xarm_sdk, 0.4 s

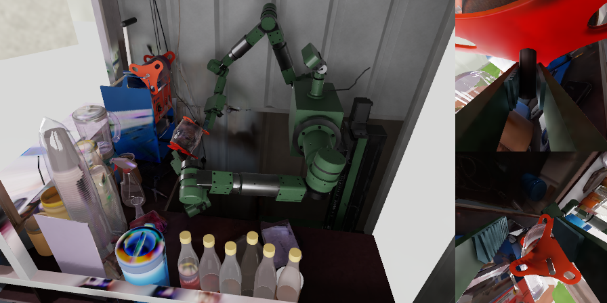R 454 -119 180, 19 67 -72, -50 70 52, 60. L 564 54 128, 62 -76 20, -36 -50 -79, 17. Camera 185 1125 905, 11 -82 -56, -99 -14 0
right.set_servo_cartesian([454.2, -119.4, 179.9, 144.4, 27.8, -162.6])
right.set_gripper_position(597)
left.set_servo_cartesian([563.6, 54.4, 128.3, -75.7, -35.9, -149.3])
left.set_gripper_position(173)

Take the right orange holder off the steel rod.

right.set_servo_cartesian([434.2, -103.4, 221.3, 134.0, 30.6, -177.5])
left.set_servo_cartesian([563.6, 54.3, 128.4, -75.8, -35.7, -149.3])
left.set_gripper_position(0)
